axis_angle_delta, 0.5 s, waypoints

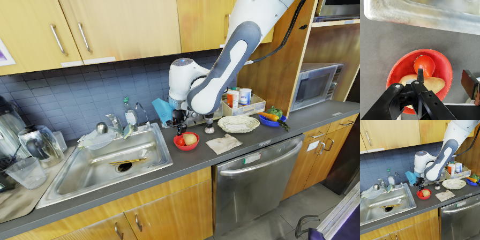R 619 335 119, 37 0 -93, 93 -5 37, 56. Camera 77 559 451, 82 -38 -43, -46 -88 -12

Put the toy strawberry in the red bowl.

position: -5.9 0.0 7.4; rotation: -0.30 0.95 -0.12 1.7; gripper: 8.6
